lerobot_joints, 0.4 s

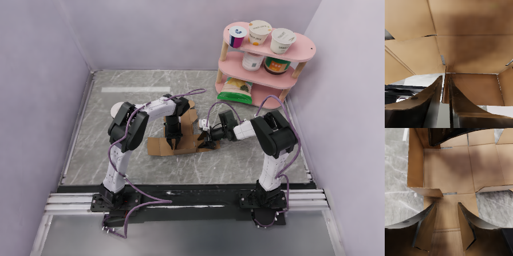R joints 23 109 42 13 -56 -49, 277 -50 21, -3 90 -44, 100 4 1, 41. L joints -37 125 90 -65 6 -39, 256 74 31, -20 1 -98, 6 -100 -2, 13. Camera -187 17 949, 51 -3 -86, -2 -100 3
{"right_j1.pos": 23.2, "right_j2.pos": 108.9, "right_j3.pos": 42.5, "right_j4.pos": 13.2, "right_j5.pos": -56.3, "right_j6.pos": -48.7, "right_grip.pos": 47, "left_j1.pos": -36.5, "left_j2.pos": 124.7, "left_j3.pos": 90.2, "left_j4.pos": -64.9, "left_j5.pos": 5.6, "left_j6.pos": -38.9, "left_grip.pos": 15}

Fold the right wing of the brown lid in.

{"right_j1.pos": 23.0, "right_j2.pos": 109.1, "right_j3.pos": 41.8, "right_j4.pos": 12.5, "right_j5.pos": -55.0, "right_j6.pos": -48.7, "right_grip.pos": 46, "left_j1.pos": -36.7, "left_j2.pos": 124.6, "left_j3.pos": 90.2, "left_j4.pos": -64.4, "left_j5.pos": 5.6, "left_j6.pos": -38.9, "left_grip.pos": 28}
